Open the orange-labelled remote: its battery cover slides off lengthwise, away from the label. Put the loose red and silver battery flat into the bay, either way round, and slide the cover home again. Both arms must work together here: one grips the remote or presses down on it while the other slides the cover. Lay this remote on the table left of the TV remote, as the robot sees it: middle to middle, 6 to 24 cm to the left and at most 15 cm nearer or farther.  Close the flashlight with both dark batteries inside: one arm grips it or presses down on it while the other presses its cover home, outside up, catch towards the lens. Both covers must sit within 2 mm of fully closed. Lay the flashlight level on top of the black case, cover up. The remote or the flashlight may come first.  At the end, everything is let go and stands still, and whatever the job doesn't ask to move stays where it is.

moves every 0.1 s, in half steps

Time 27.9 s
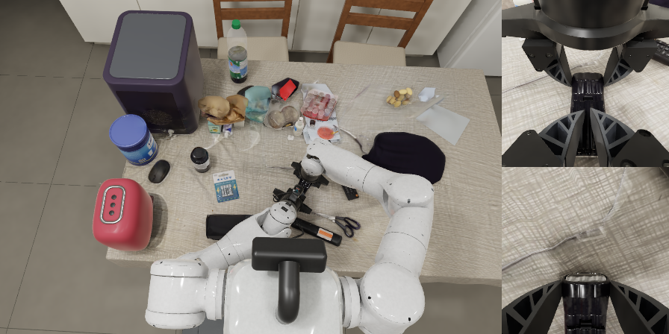C567 R558810365502600505585501447046e604704314 L550804355538569562585501448016e458750272

L502514502
L502514500
L500510498
L500508496
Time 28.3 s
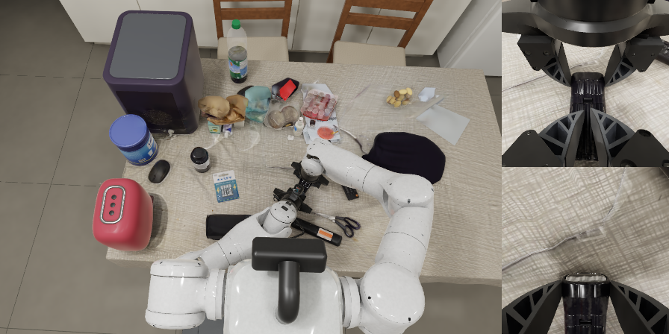C567 R558810365502600505585501447046e604704314 L550805356538568562585500448016e459750273

L498504496
L498500496
L498496496498500502515
L498490498498500502515
L500488498500500500526
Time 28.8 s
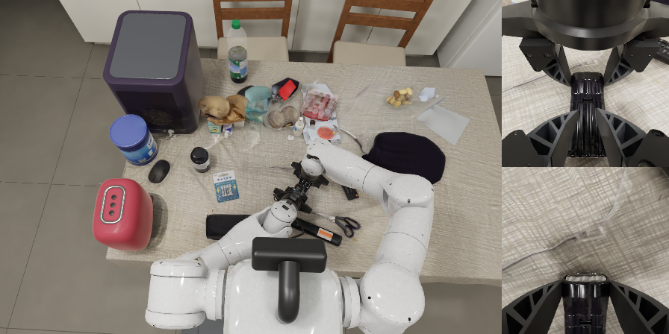C567 R558810365502600505585501447046e604704314 L550803356538569561585500447034e459750272

L500486500500500498519
L498490498500500500519
L498494500500498500510e505502492
L498498498498498500505
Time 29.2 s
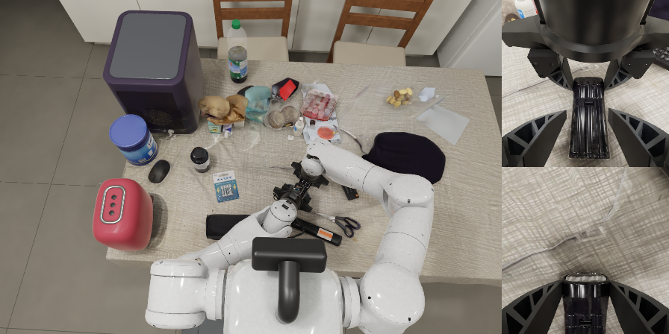C567 R558810365502600505585501447046e604704314 L550801356537569562585501448057e459750272

L502498496
L502498498
hold
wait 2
L502518498
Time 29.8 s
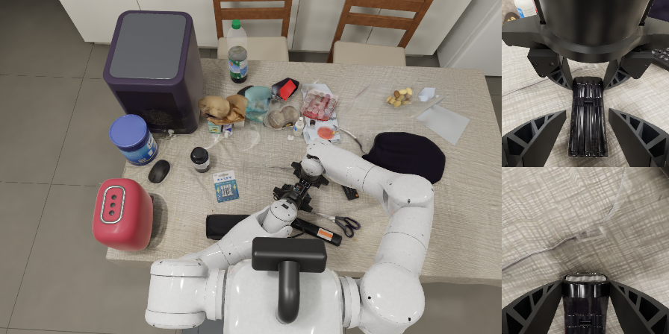C567 R558810365502600505585501447046e604704314 L550802356537569562586500448057e459750271

L504536500
L502538498500502502500
L502528500
Re503516492 L500518502
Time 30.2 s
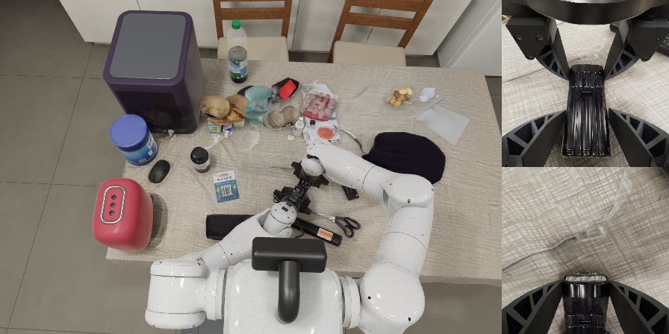C567 R558810365502600505585501447046e604705314 L550808355537570561585500448057e460750272

Re503518490 L500512502
L502504502502500500472
L502500502502500500472
L502500500500500500484
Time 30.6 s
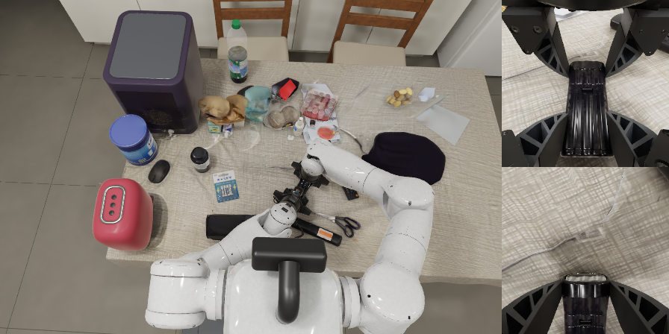C567 R558810365502600505585501447046e605706313 L550809355537569562585500448041e460750272

L500500500500500500488
L500500502500500500488
L500500502500500500488
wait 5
R498498498500500500514
R498498498500500500511
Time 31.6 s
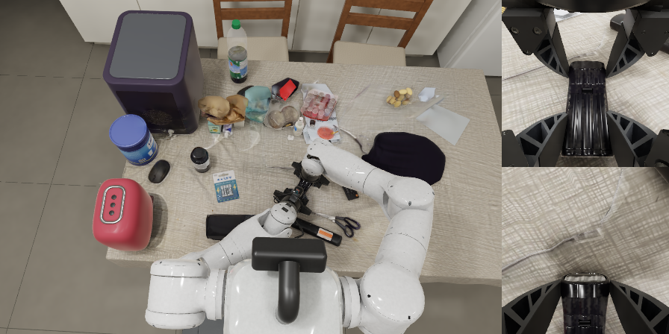C567 R559810364503600504585500447053e605706313 L550809356538569561585500448042e460750272

R496494498498500500513
R492486505500500502506
R492474507 L494488496
R492466505 L490478495
